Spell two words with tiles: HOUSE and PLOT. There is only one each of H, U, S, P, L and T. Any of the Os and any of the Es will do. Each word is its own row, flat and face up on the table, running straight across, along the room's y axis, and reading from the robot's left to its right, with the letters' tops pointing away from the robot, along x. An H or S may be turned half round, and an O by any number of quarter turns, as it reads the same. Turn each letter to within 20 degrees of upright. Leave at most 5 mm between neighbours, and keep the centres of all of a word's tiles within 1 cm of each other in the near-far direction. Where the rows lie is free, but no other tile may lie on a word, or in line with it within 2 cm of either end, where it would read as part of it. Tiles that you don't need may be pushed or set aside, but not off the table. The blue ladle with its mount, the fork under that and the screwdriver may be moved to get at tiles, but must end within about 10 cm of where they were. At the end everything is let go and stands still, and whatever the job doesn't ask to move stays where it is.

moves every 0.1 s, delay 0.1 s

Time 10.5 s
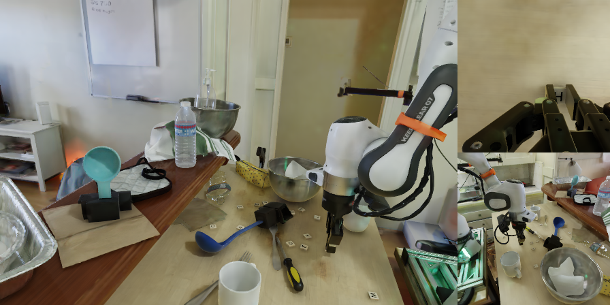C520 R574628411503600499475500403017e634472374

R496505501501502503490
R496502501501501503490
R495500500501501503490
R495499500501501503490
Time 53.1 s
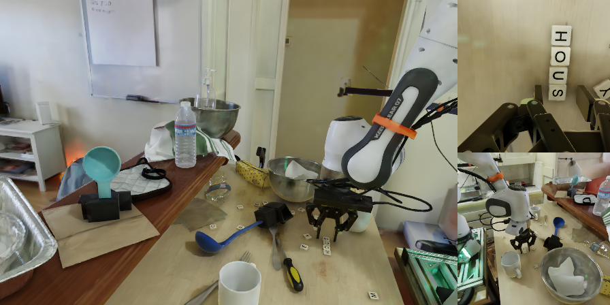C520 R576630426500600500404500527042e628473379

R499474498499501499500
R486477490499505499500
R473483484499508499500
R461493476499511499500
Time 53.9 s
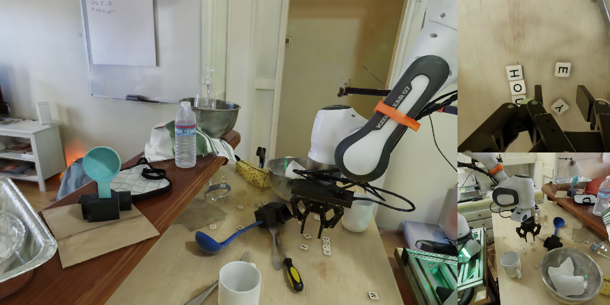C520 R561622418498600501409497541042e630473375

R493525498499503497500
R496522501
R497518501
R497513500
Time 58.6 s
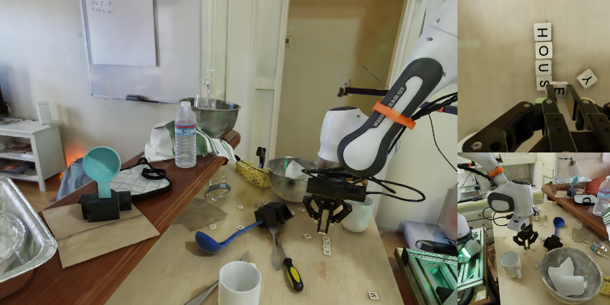C520 R575625428500600499405500531017e632473378

R509510512501496500490
R502508509
R500506508
R500505508
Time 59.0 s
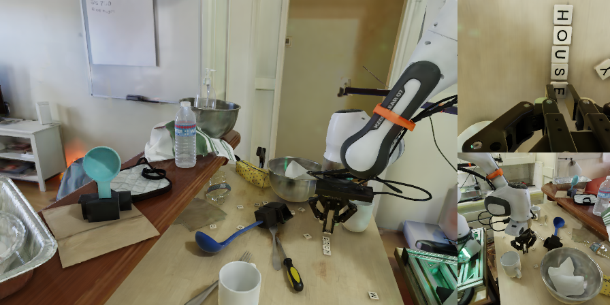C520 R578626431500600499404500527017e631473379

R500504508
R500504508
R500504507
R500503506
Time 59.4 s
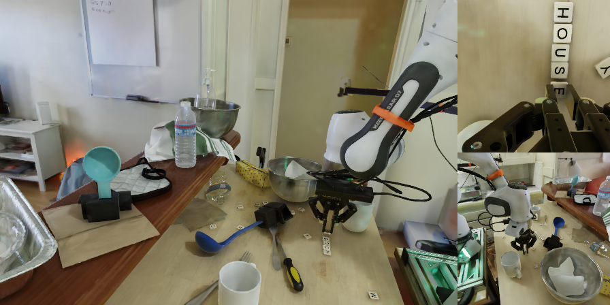C520 R579627431499600499404500527017e631473379

R499502504
R497501502
R497500501
R498499500
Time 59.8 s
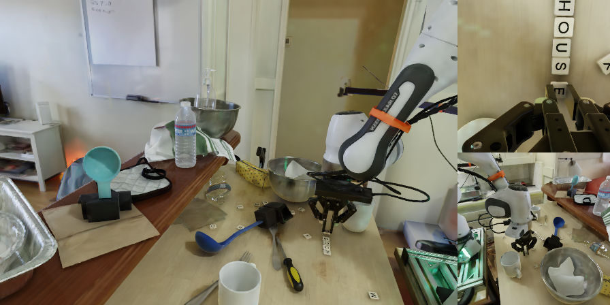C520 R579628433500600500404500527017e629473380

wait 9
R500502498
R500505498
R500507498
R501509499
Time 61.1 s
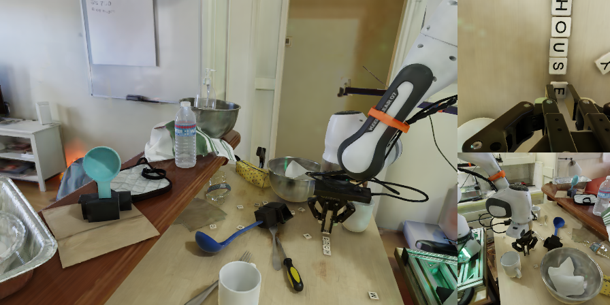C520 R578628433500600500404500527017e629474380

R500508499
R500507499
R499506499
R498504498
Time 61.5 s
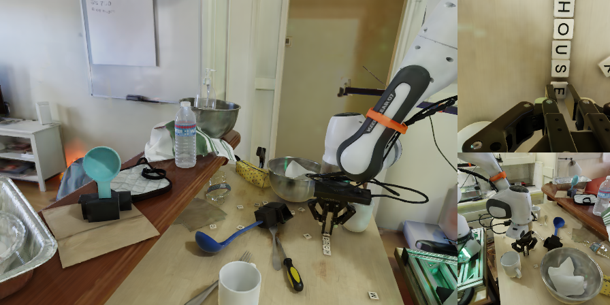C520 R579629432500600499404500527017e628474380

R498504498
R498503498
R499503498
R499503499
R499503499
R499503499
R499504498
R499503498
R499502498
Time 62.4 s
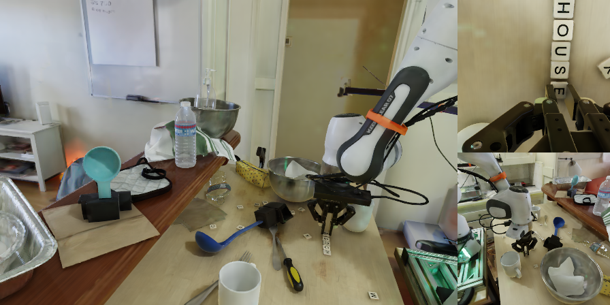C520 R578630432500600500404500527017e627474380

hold
hold
hold
hold
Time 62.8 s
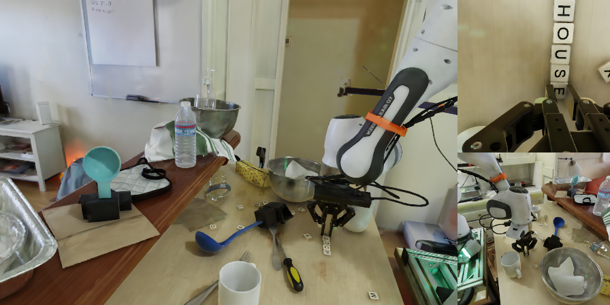C520 R578630431500600500404500527017e626474381

hold
R500500501500500500519
R500500501500500500519
R500500501500500500519
R500500501500500500510
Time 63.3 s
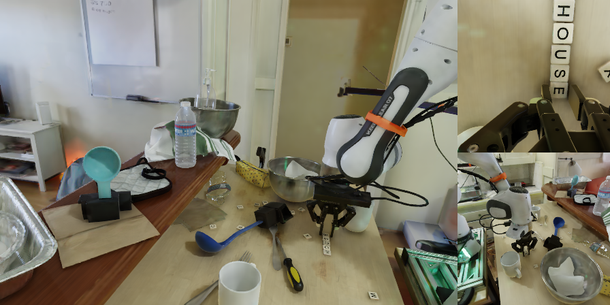C520 R578630431500600500404500527031e626474381

R500500501
R500500501
R500500501
R500500501
R500500501
R500500500
hold
R500495500
R500490500
R500481501500499500500
R499472501500498499500
R495473506500490499500
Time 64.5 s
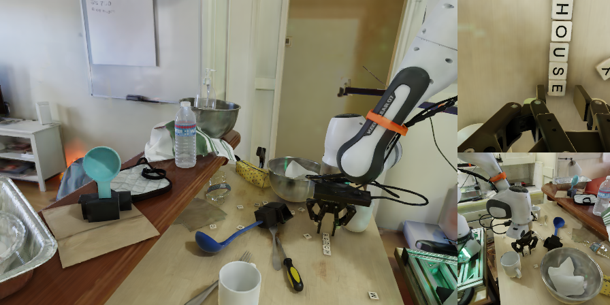C520 R578629432499600500403499525037e627474380

R491478511499482499500
R489485521499467499500
R488492528499455498500
R492498532499447498500
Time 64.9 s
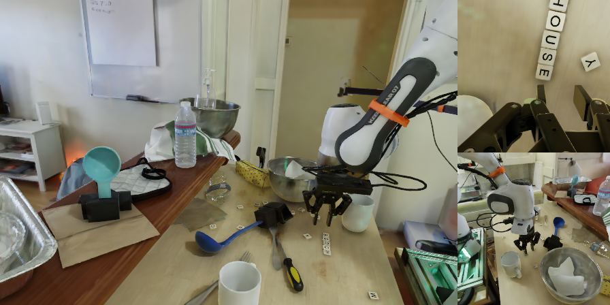C520 R574623436498600501400498504037e630473379

R497504534499443497500
R508510534499441496500
R516513533499441496500
R524514529499447497500
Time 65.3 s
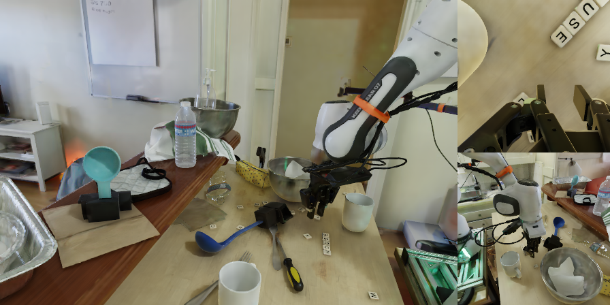C520 R573623444497600501411498455037e626474382

R528513526499453497500
R522509519500466498500
R515506513500478499500
R506503508500488500500
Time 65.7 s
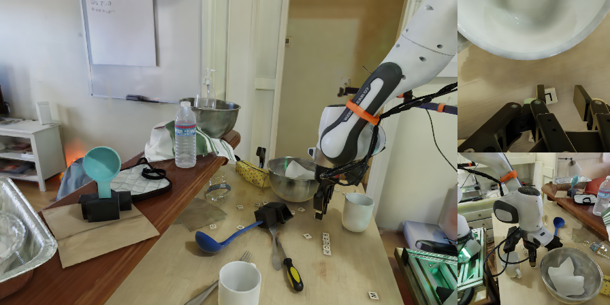C520 R580627452500600500445500416037e622476385

R502501505500494500500
R500500504
R500500504
R500500504
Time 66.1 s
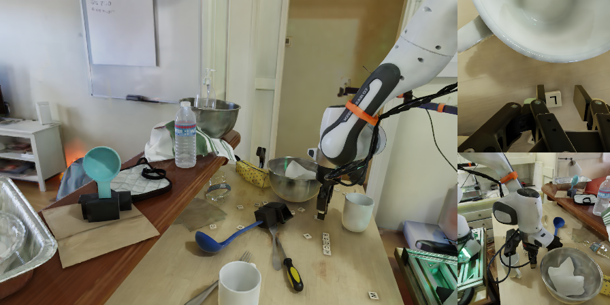C520 R581627452500600500451500413037e622476386

R500500504
R500500503
hold
hold
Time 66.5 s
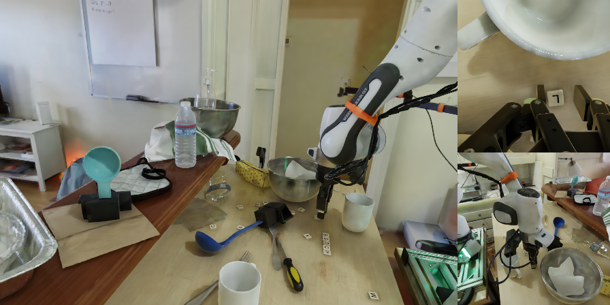C520 R581627453500600500452500412037e622476386

hold
hold
hold
R501501500
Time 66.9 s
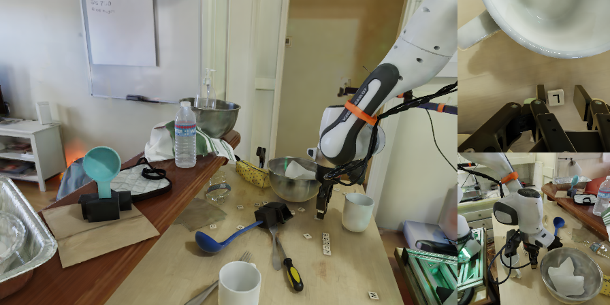C520 R581627453500600500452500412037e622477387

R501502500
R501505499
R500507499
R500508500
R500508500
R500506500
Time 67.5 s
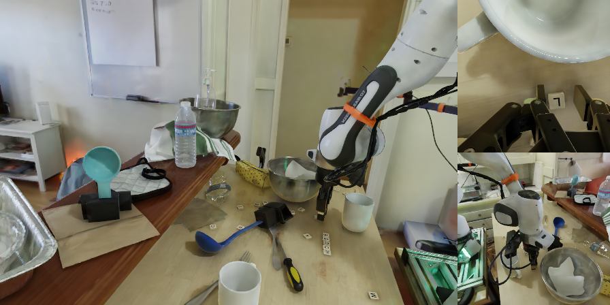C520 R582629453501600500452500412037e620477387

R499504500
R499502500
hold
hold
